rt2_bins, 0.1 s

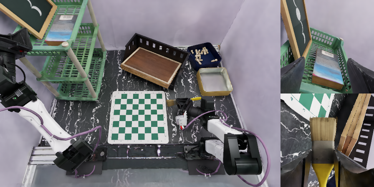R 259 -191 74, 46 79 -41, 38 24 89, 37. L 287 440 558, 92 11 38, -5 -92 39, 70. Camera -183 15 948, 50 1 -86, -1 -100 -2

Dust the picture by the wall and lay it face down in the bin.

0 128 128 128 128 128 128 255 134 136 129 128 131 128 64
